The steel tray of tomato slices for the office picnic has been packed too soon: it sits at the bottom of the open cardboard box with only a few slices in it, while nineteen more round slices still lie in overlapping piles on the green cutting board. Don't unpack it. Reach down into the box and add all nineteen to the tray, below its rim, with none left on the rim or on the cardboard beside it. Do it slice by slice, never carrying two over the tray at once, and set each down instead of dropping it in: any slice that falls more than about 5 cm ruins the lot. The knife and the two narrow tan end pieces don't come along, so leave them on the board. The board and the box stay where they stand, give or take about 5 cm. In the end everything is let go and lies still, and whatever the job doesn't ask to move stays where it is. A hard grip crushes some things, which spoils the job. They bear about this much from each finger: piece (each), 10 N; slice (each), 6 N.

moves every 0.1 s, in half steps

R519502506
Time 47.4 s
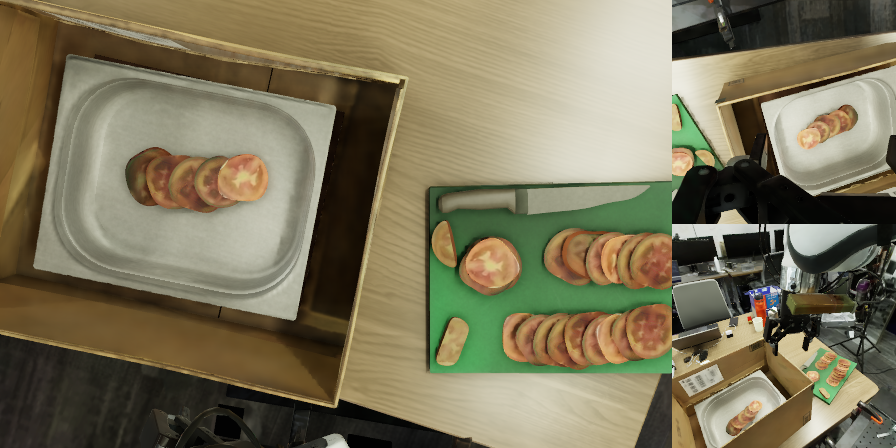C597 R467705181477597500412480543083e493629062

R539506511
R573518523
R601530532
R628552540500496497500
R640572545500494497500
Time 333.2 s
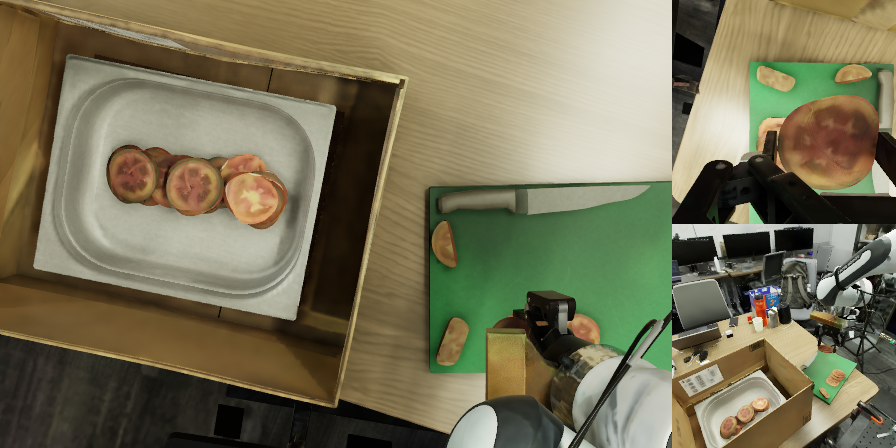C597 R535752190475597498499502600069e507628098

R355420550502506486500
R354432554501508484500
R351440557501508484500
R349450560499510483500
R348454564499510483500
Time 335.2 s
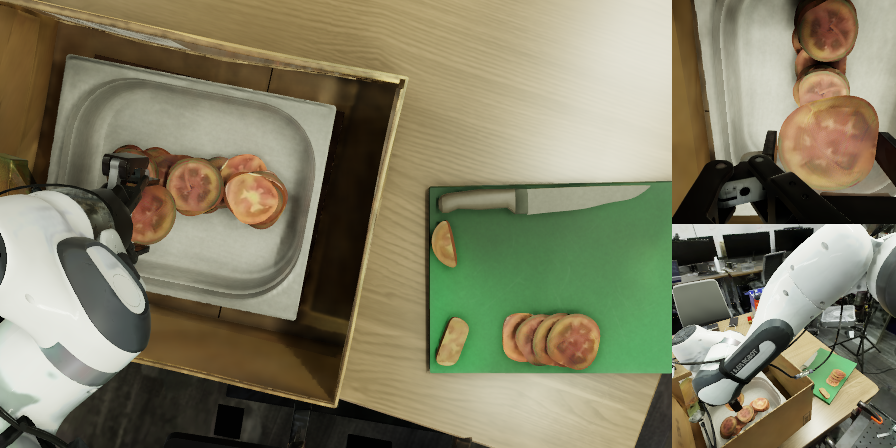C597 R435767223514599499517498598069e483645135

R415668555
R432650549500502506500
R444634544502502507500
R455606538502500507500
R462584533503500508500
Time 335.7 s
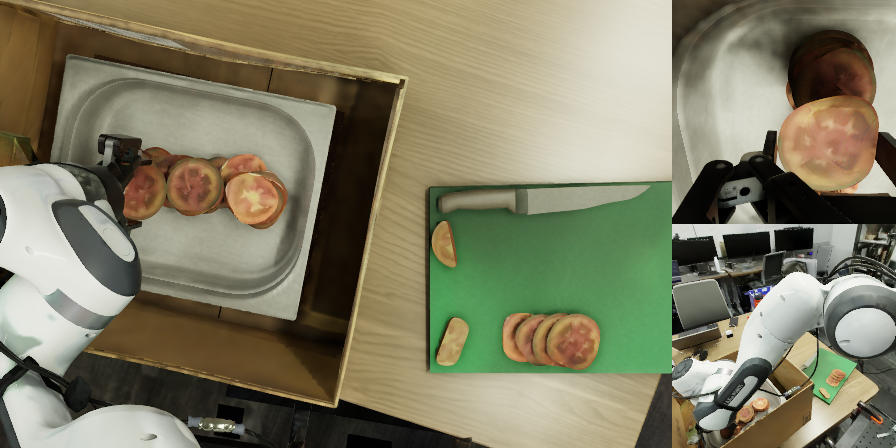C597 R427792228516599498518499598069e475661147

R469560528503500508500
R472546526503500508500
R473534521502500507500
R473528518502500507500
R474524517502500507500
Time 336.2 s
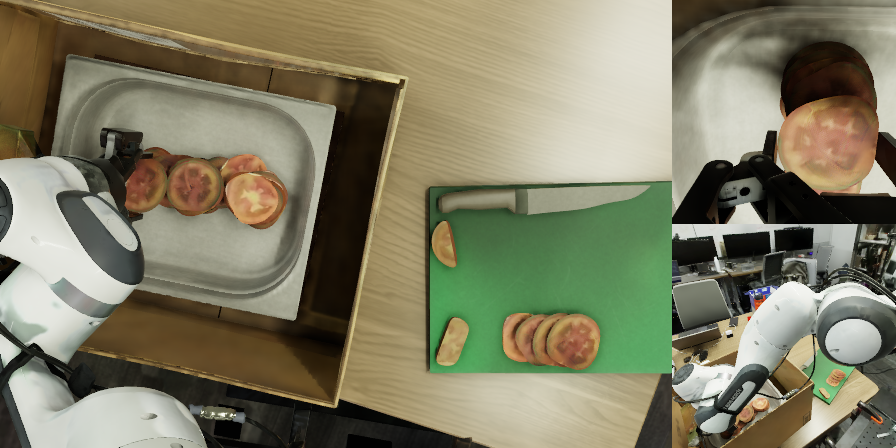C597 R426796229515599499519498598069e474665150

R477524514502500507500
R478524512502500507500
R478524512502500507500
R479522511502500507500
R485518508
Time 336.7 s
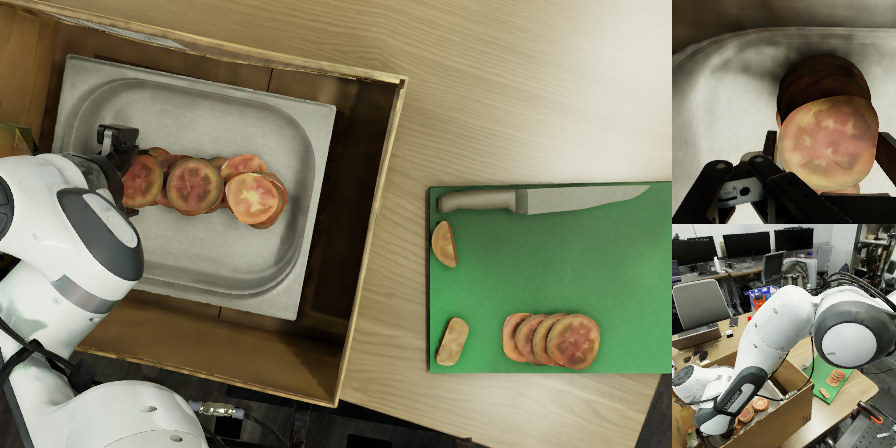C597 R424798230514599500518498598069e473667150

R490510505
R496502502
R497496500
R500492497
R500494497
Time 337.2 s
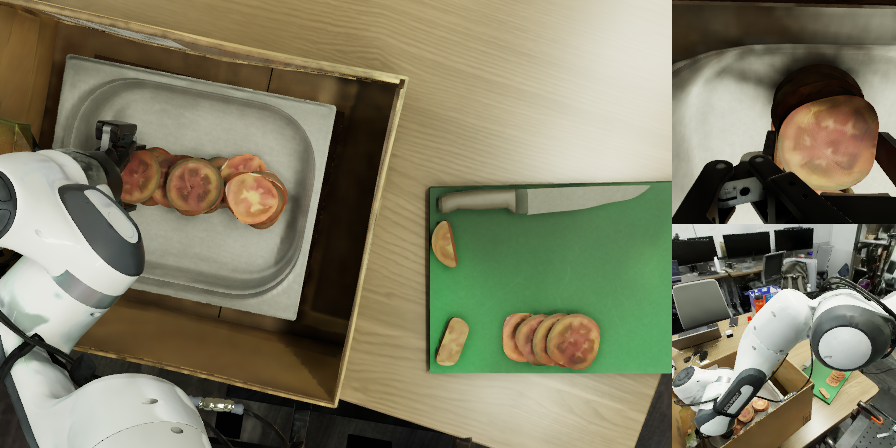C597 R423800232512599500519497598069e473668151

R500496494
R501496493
R501496493
R503496494
R503496494
R503496494
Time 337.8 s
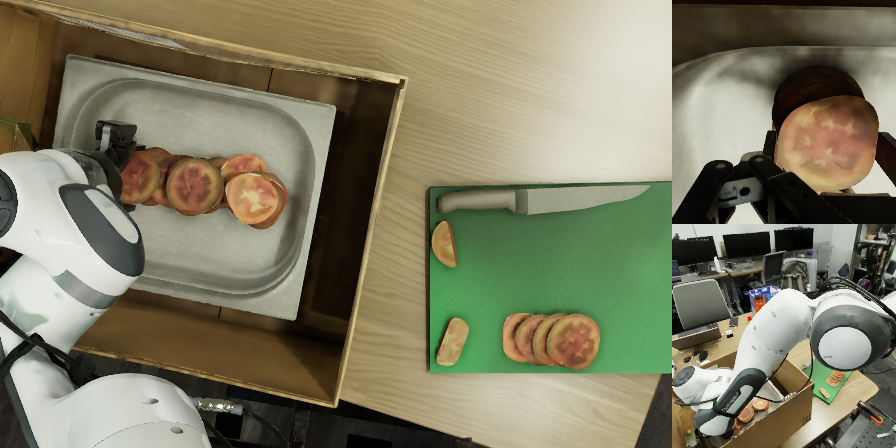C597 R423800231512599500519498598069e473668151

R503496494
R503496494
R504496496
R504496496
R503496497
R503498497
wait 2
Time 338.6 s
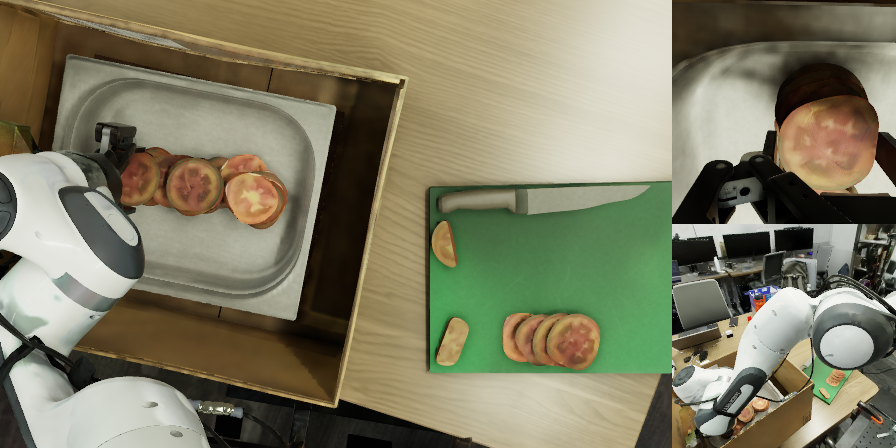C597 R423799231512599500519498598069e473668151

hold
hold
hold
R501500501500500500508
R501500501500500500508
R501500501500500500507
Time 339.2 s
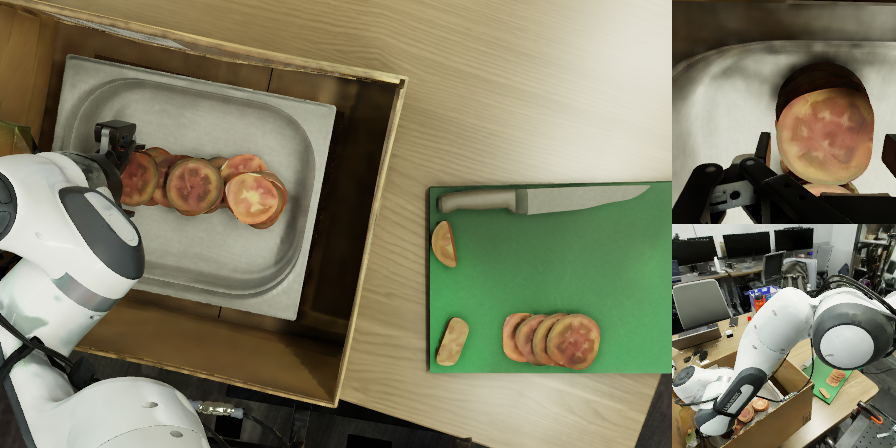C597 R423799231512599500519498598078e473667151

hold
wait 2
R503478500
R503458500
R512422495
R521392486
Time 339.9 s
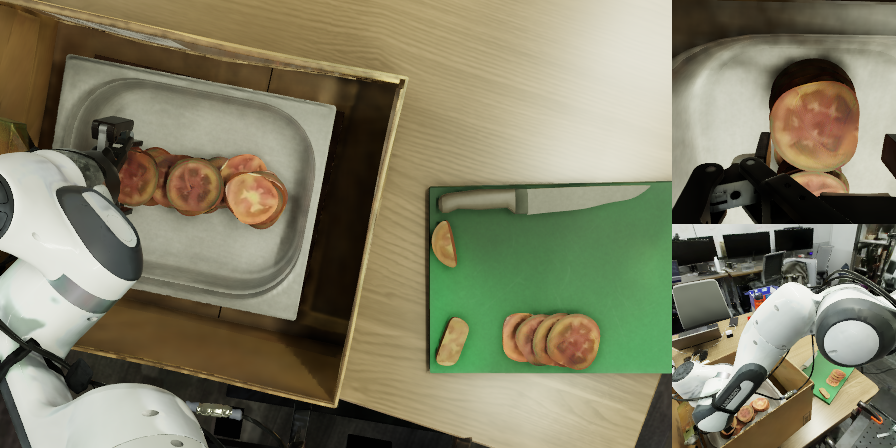C597 R424794232512599501519497598078e474664149

R537362477497498500500
R551342468496496502500
R569336457496494502500
R582338450496492502500
R595348443496490504505
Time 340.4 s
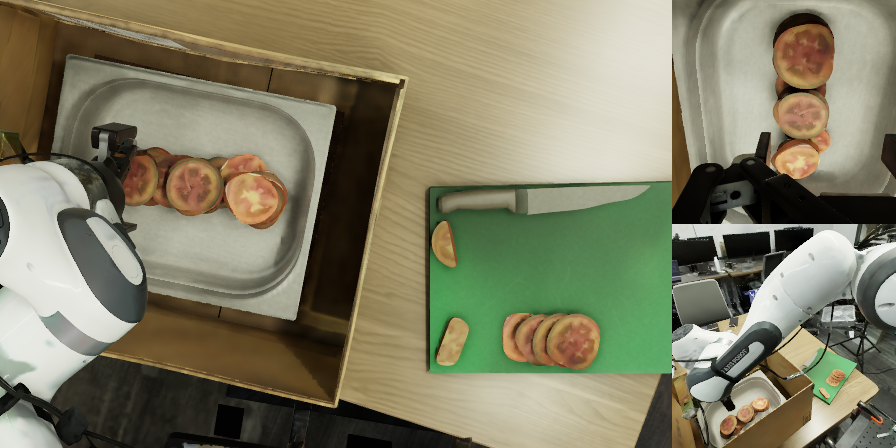C597 R433766230509600500516498599078e482648137

R602356438496488504505
R613370435496486507500
R621378432496484507500
R631394427498482509500
R638404425498480509500
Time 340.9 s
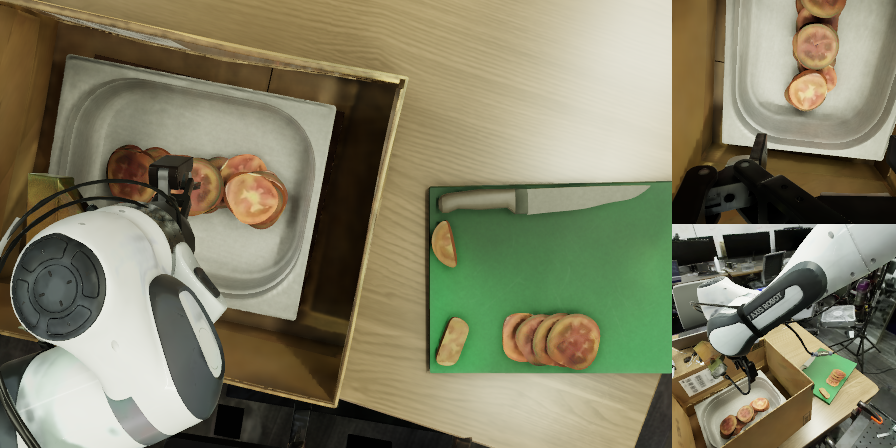C597 R455742221503600499507501600083e492634117

R646432422499478510500
R653454423501478511500
R659482423501476511500
R660498424501476514500
R656514428504474514500
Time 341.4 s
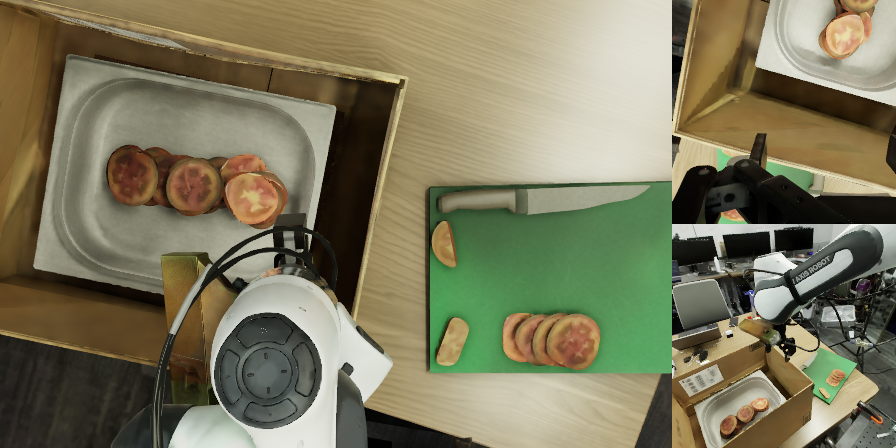C597 R484736208495600497492503600083e497627098

R654522434505474515500
R651532440508474515500
R649538443508476515500
R647548447508476512500
R645554450508478512500
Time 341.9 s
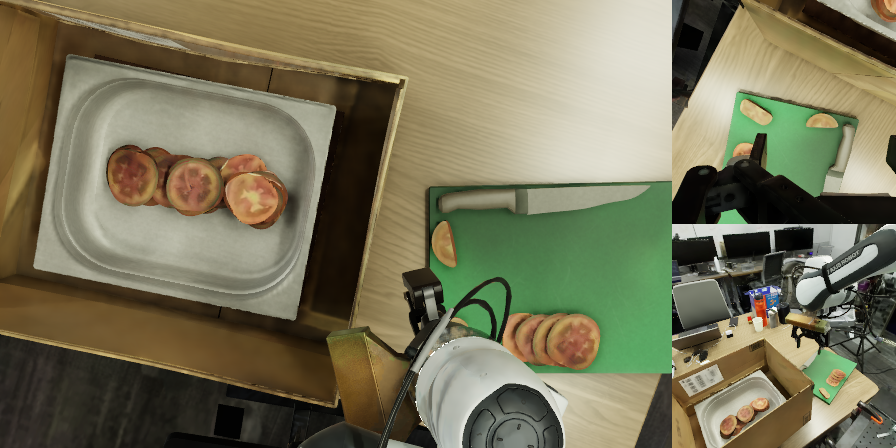C597 R514743194484599497477500597083e501626091

R641566455506478511500
R640574459508480510500
R637590465506482508500
R637604470505484507500
R630620475503486506500
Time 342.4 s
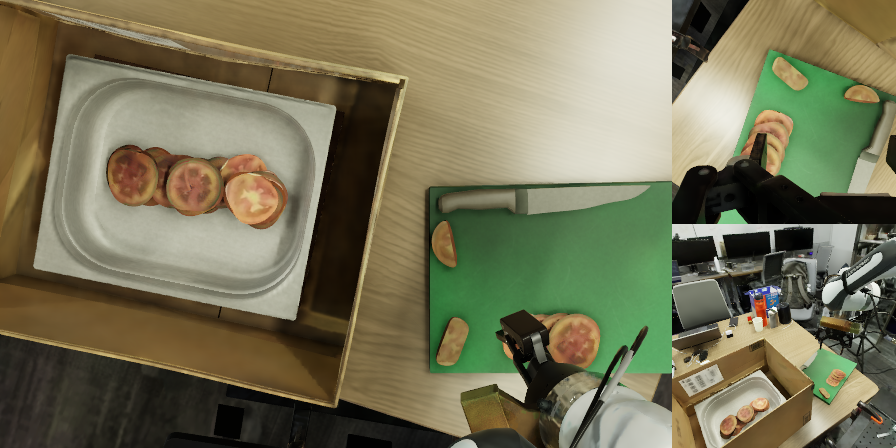C597 R538756182476597499466493594083e507627095

R628632478502486504500
R617646484500488503500
R610656489500488500500
R595656499499490499500
R581656506497492497500
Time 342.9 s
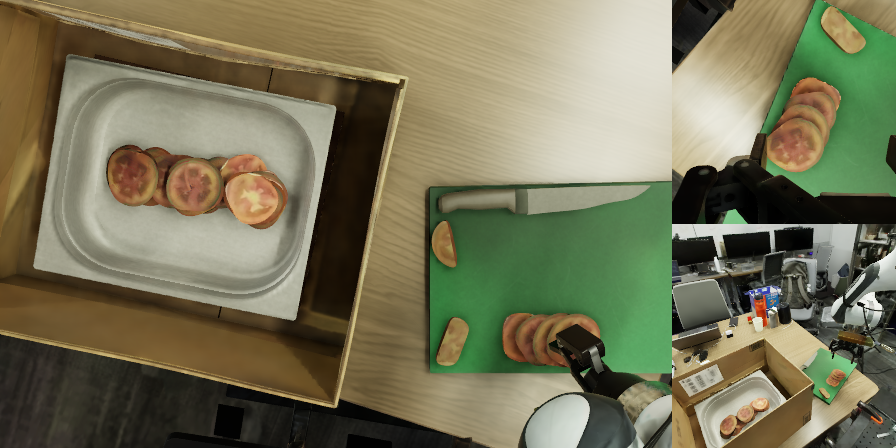C597 R555780175473596500461489592083e516633112

R560640514497494497500
R546626520497496497500
R534602525
R526582528
R521554527
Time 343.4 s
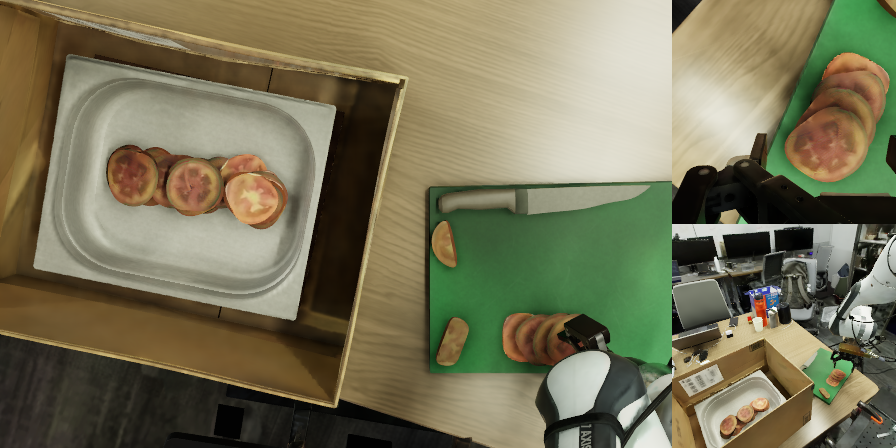C597 R560797173472596498460491591083e524642126

R518534527
R517520526
R515514525
R514512523
R514512521
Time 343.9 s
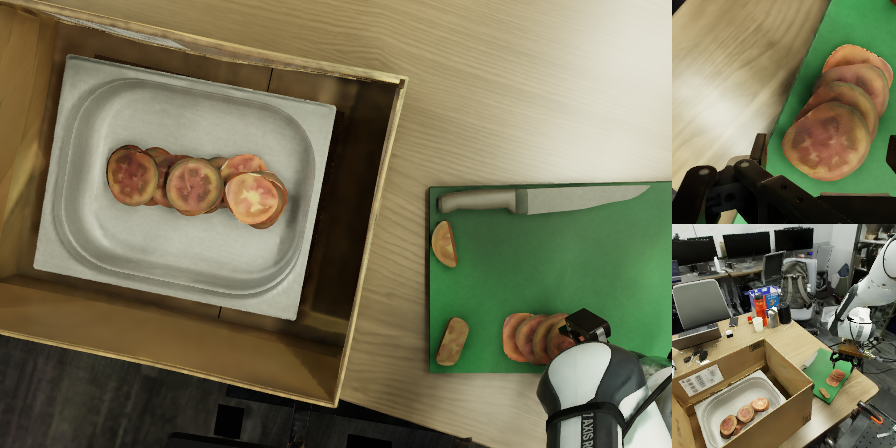C597 R561800175473596498460491591083e525644128

R512514516
R509512511
R506510505
R503504503
hold
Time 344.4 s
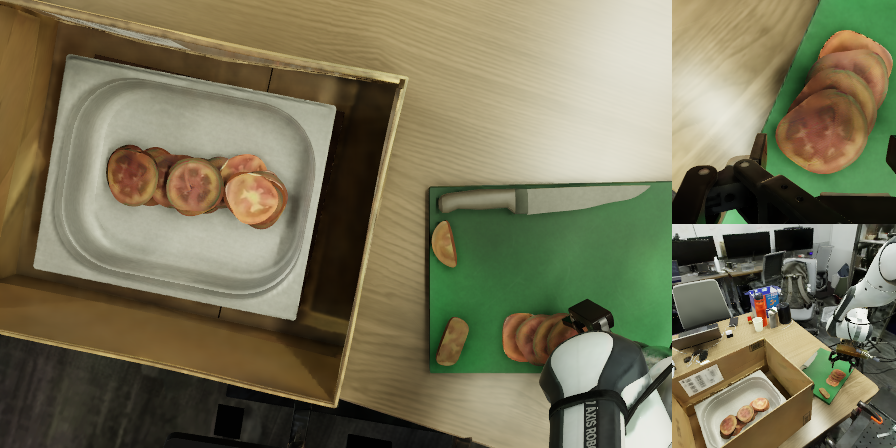C597 R562802177473596498459491591083e526646130

R500496497
R500496497
R498496496
R498496496
R498496496
R498496496
R498496496
R498496496
R498496496
R498496496
R498496496
R498496496
R497496497
R499496499
hold
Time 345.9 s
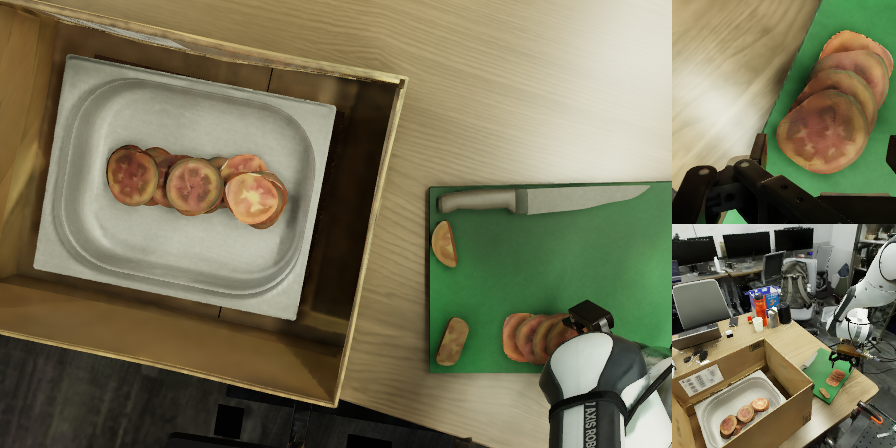C597 R562802176474596498459491591083e526646130

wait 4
R500506500
R499512501
R499518501500502503500
R499524504
R500528506500504503500
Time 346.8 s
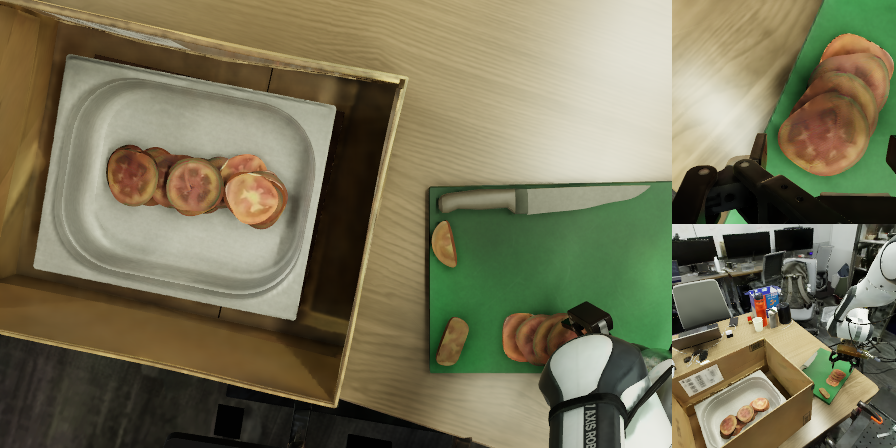C597 R562802176473596498459491591083e526646130

R499534507
R500536508
R501540511
R502540515
R504540517
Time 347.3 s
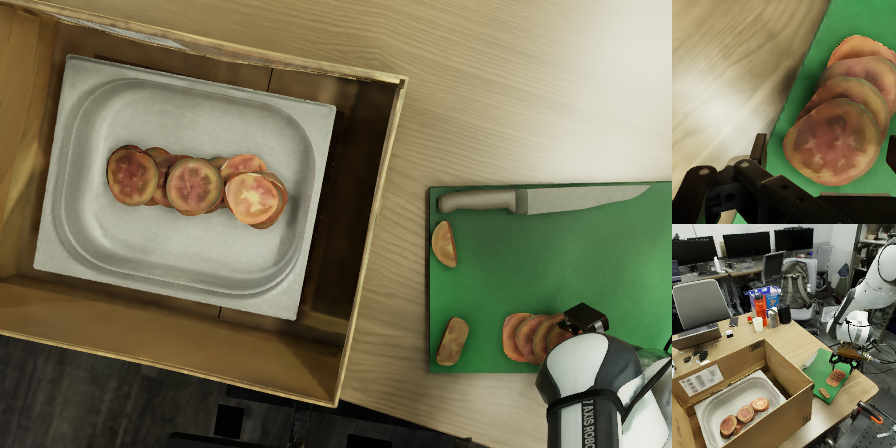C597 R561805175473596497459492591083e527647131

R504538520
R504532520
R504528520
R505524518
R505522518
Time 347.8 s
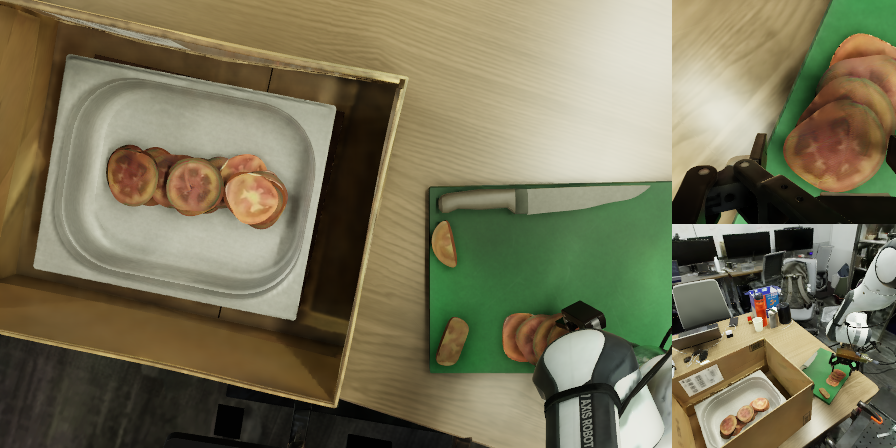C597 R561807175473596496460492591083e528649132

R505520518
R505520518
R505518515
R505516510
R503510506
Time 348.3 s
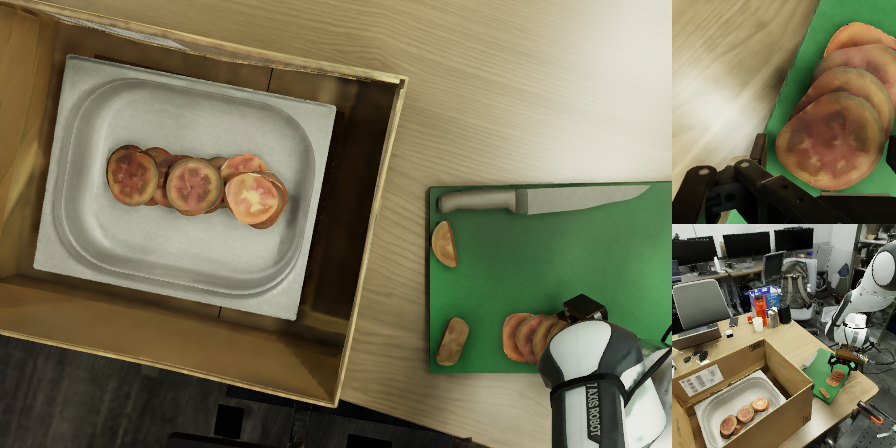C597 R562809177472596498461491592083e529651134

R503502503
hold
R500494500
R499494499
R497494497
R497494497
R497494497
R497494497
R497494497
R497494497
R497494497
R497494497
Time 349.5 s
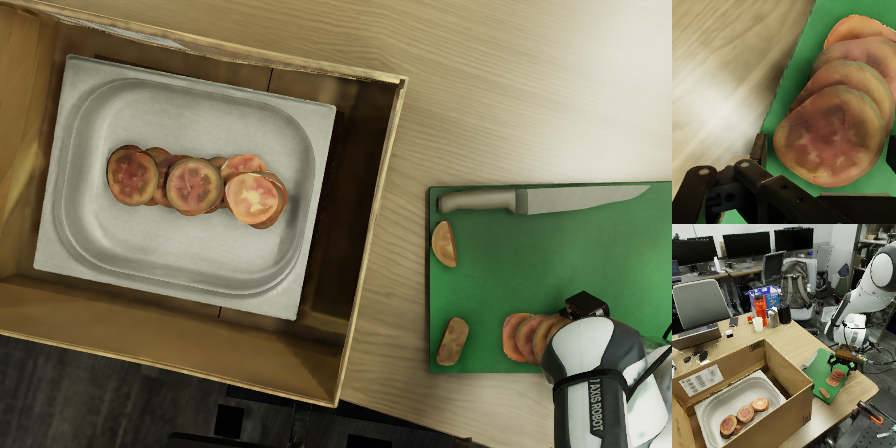C597 R562810178472596498461490591083e530652134

R496496496
R496496496
R496498496
hold
hold
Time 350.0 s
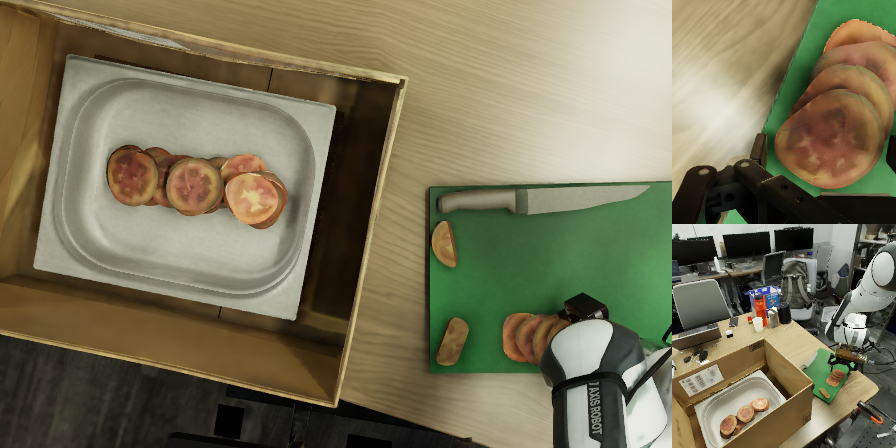C597 R562809177472596498461490591083e529651134

hold
hold
hold
R500502500499500499500
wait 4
R500504500
R500506503496500499500
R501506501
R501506501
R504506498
R507506498
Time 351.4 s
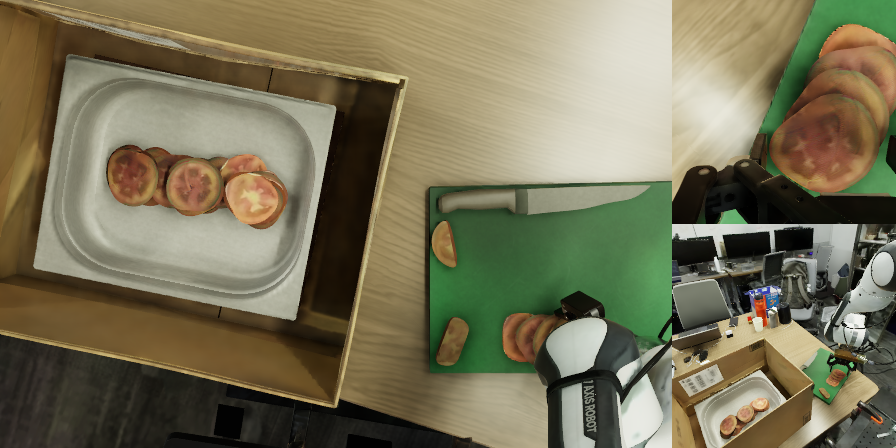C597 R561809178472596498460491591083e529651134

R507506498
R507506498
R506504500
R506504500
R503504503
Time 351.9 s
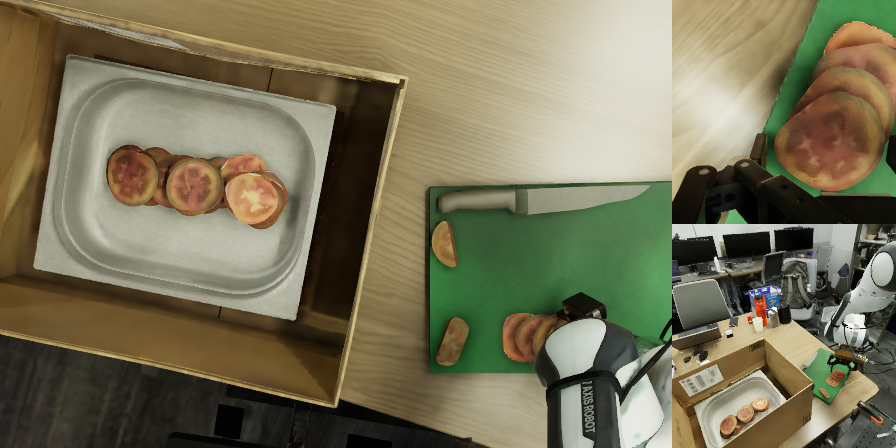C597 R562810177473596497461492592083e529651134

R501504501
R500504503
hold
hold
hold
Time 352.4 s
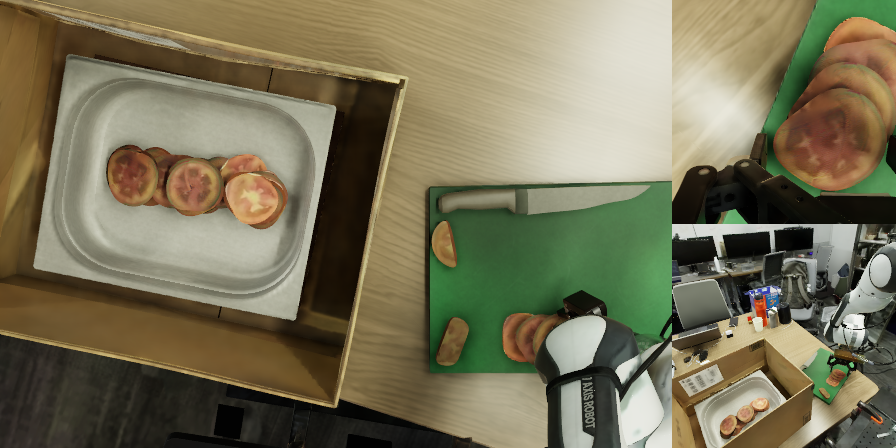C597 R562810177473596496461492592083e529652135

hold
hold
R499496499501500501493
R499496499501500501493
R499496499501500501495
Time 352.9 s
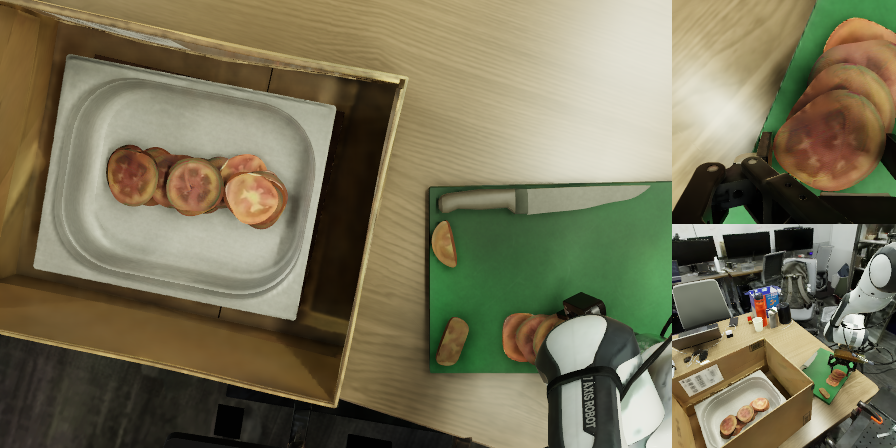C597 R562810177473596496461492592076e529652135

R500494500
R500480497
R500464497
R501450496
R501440496
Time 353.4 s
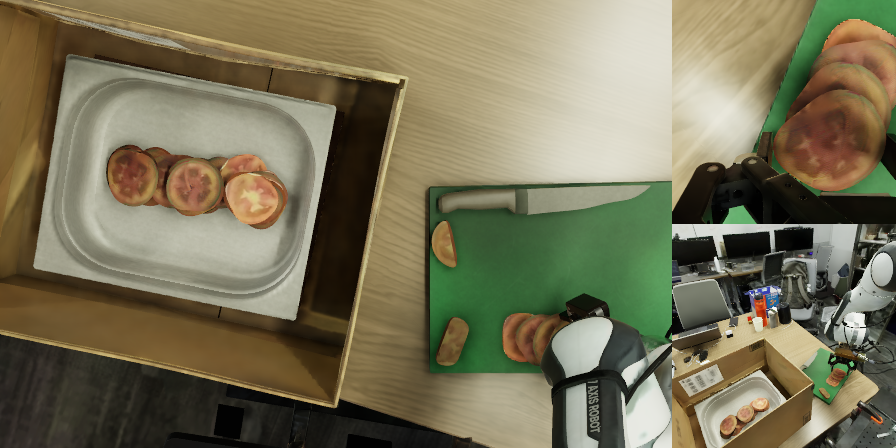C597 R562809177472596496461492592076e529651134

R498450496
R493464493
R490478491
R488488489
R489490488
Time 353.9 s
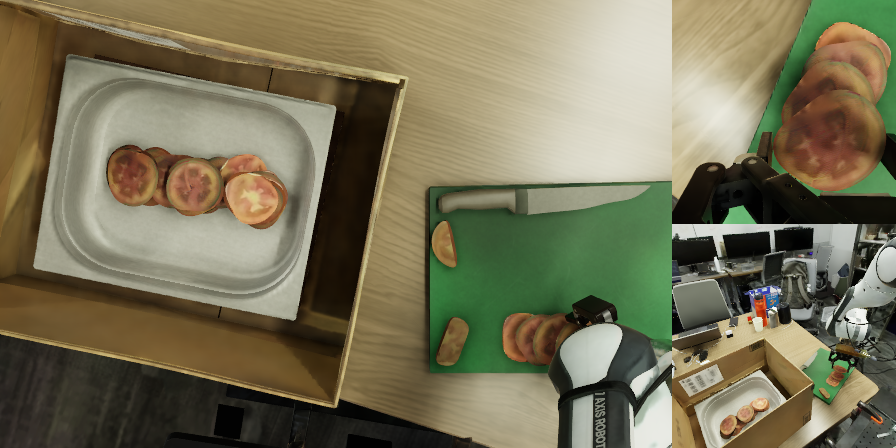C597 R563804178472596497461491592076e528648131

R490490491
R493490493
R496490496
R499494499
hold
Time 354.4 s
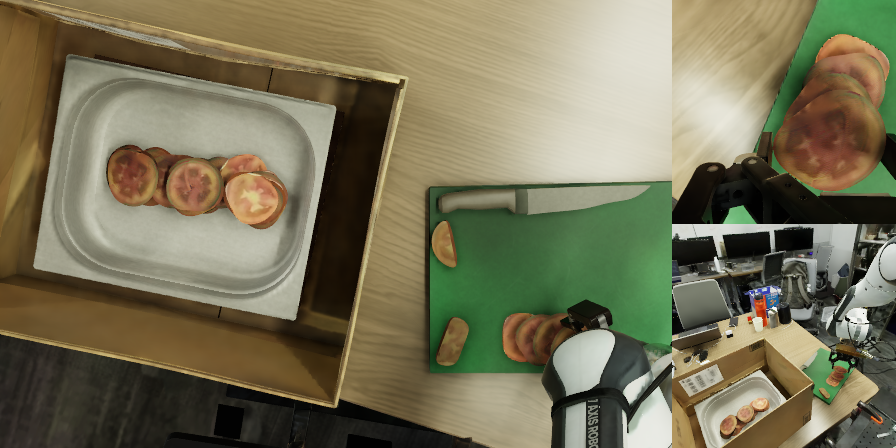C597 R561802177472596497461491592076e527646130

hold
R504504501
R504504501
R504504501
R504504501
R504504501
R503504503
R501504501
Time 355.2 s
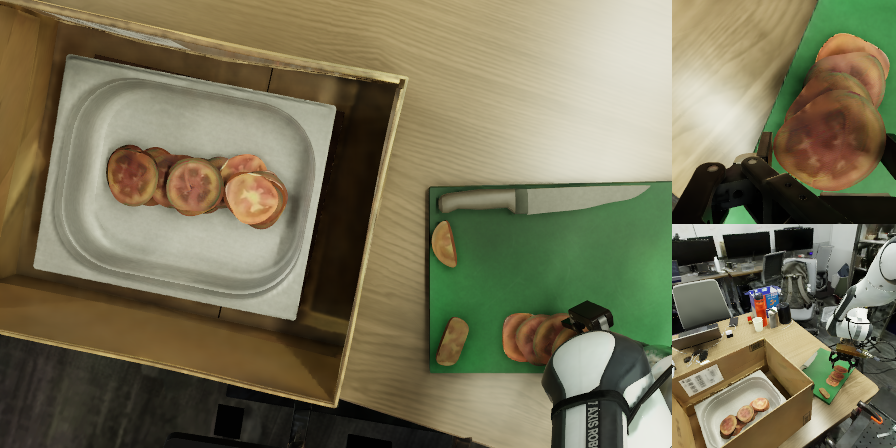C597 R562802177472596497461491592076e527646130

R501504501
R500504500
R500504500
R500504500
R500504500
R501504501
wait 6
R499480504
R496458504
R485422508
R472388510
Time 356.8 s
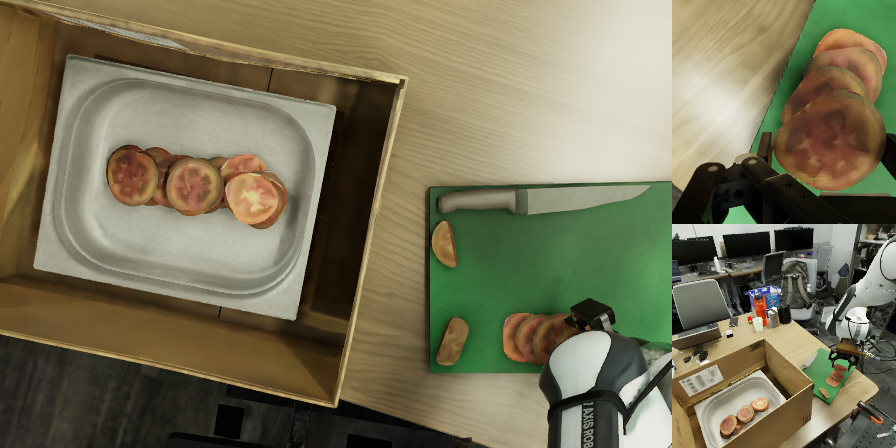C597 R563799178474597497460492591076e525645128

R448352515
R427328515500504503500
R405322516
R390324514499506501500
R378336516500508500500
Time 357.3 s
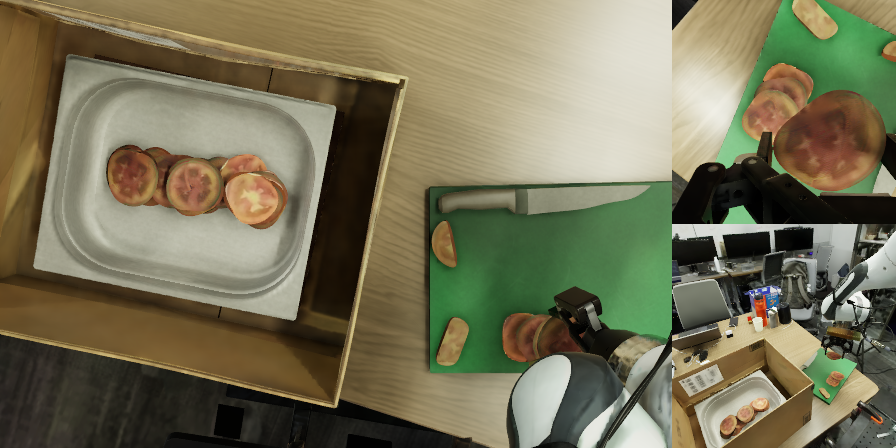C597 R554776186475597497461493592076e516634115

R373348518500510500500
R367362522499510499500
R364372523499510499500
R360384527497512497500
R357394530496512496500
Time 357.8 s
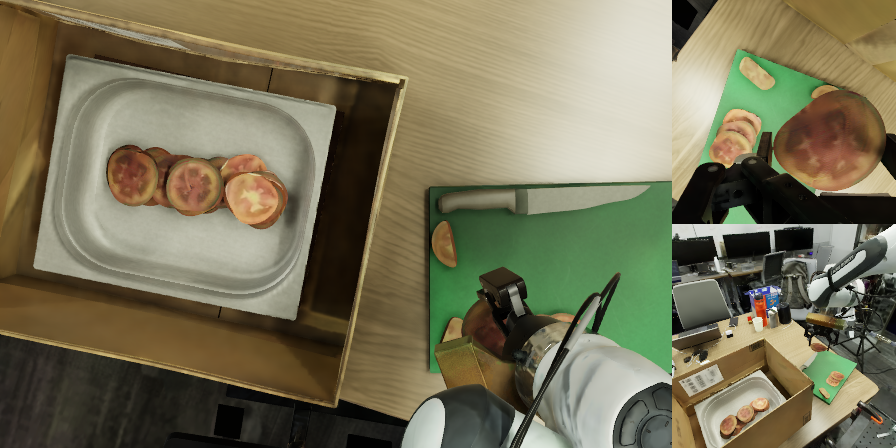C597 R531751195478598500466493594076e506628099

R356406534496514496500
R353414540497514494500
R354428546495514493500
R351440549495514493500
R350464553495514493500
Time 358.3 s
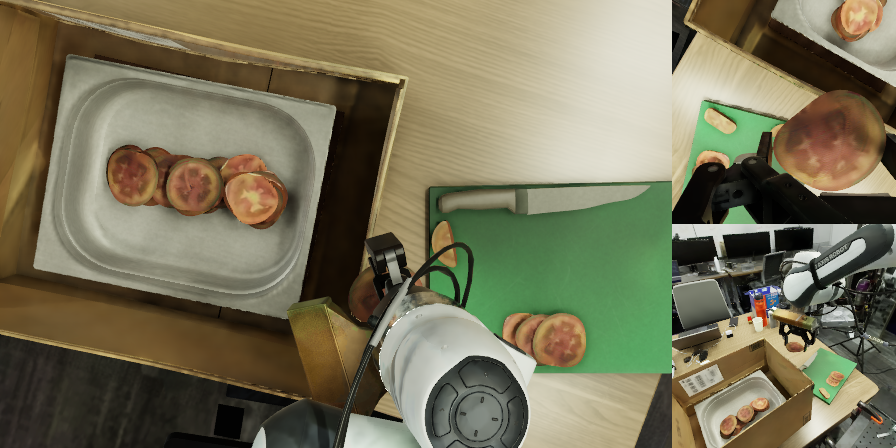C597 R500737207483599503474493596076e500627095

R350484556494516495500
R357524560493514493500
R362556567494514495500
R380596567495512493500
R396626562497512494500
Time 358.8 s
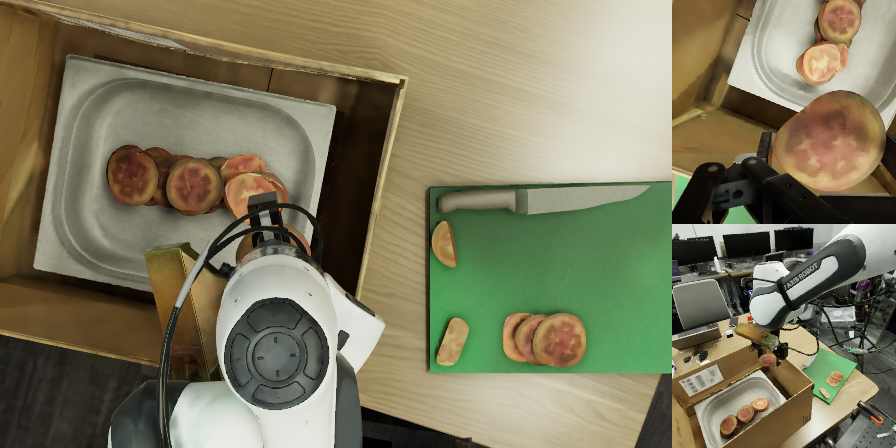C597 R473742216489599503482495598076e496629106

R419650554497512497500
R436662544497510497500
R455668535497510497500
R465670530497508497500
R476662524499506499500
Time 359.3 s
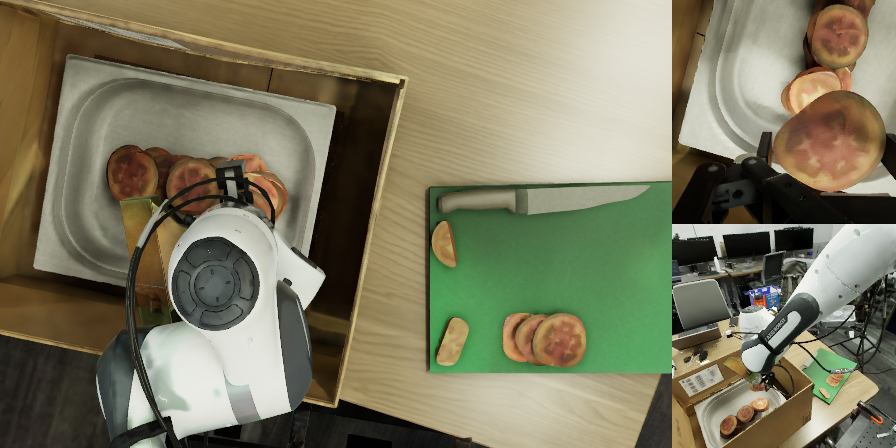C597 R462772221491600503487496599076e493639127

R484656521
R492636517
R498620517
R501590517
R502566515
